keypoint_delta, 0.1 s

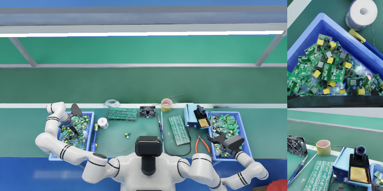R 421 1080 382, -33 57 76, 92 -1 40, 62. L -478 1167 430, 5 100 -6, 63 -8 -77, 33. Camera 1279, -1 85 53, 100 1 0

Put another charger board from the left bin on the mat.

L496508505510498495504502501
